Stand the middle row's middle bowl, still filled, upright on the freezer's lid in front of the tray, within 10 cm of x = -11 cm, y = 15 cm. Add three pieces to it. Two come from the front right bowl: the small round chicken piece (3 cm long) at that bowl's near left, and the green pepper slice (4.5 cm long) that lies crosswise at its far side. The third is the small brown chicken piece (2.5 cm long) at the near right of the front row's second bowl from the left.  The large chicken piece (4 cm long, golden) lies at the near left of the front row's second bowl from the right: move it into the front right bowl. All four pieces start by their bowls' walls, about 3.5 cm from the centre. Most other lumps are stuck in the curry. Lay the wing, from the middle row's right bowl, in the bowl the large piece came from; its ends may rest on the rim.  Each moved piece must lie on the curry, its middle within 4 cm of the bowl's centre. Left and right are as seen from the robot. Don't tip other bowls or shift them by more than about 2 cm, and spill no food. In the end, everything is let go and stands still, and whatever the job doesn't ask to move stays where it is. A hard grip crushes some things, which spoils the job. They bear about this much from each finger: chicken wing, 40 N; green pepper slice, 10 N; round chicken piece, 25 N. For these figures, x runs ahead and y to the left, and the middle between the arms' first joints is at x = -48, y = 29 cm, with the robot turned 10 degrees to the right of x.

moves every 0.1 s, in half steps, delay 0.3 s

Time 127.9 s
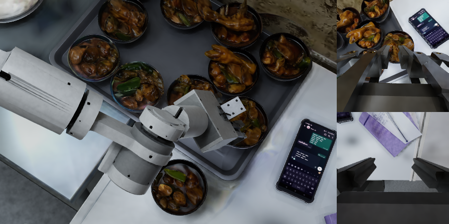C570 R588720241501600503583501445076e594686188 L532738332537587532548511413019e431637323

L499506498
L500504500
L502504499
L502504499
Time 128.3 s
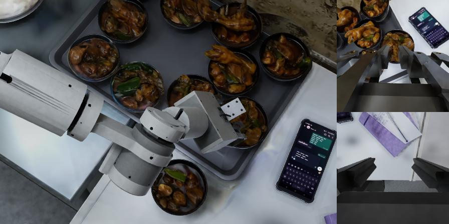C570 R588720241501600503583501445076e594686188 L532739332537587532547512413019e431638323

L500506500
L500506500
L500504500
hold
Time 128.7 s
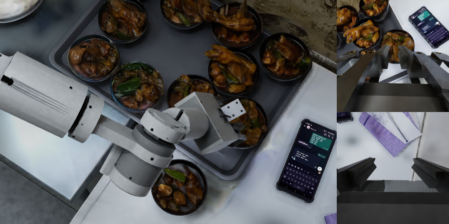C570 R588720241501600503583501445076e594686188 L532740332537587532548511413019e431638323

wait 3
L502502499
L502504499
L499506498
L500506500
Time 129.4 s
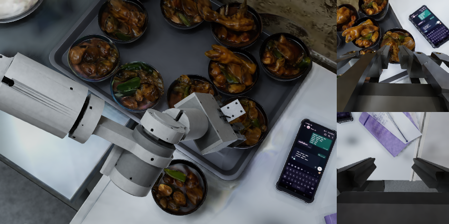C570 R588720241501600503583501445076e594686188 L532741332538587532547512413019e431639322

L500506500
L500504500
L500504500
L500506500
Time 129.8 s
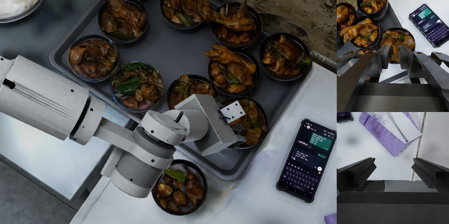C570 R588720241501600503583501445076e594686188 L532742332537587532547511413019e431640322

L500506500
L500504500
L501504502
L500506500
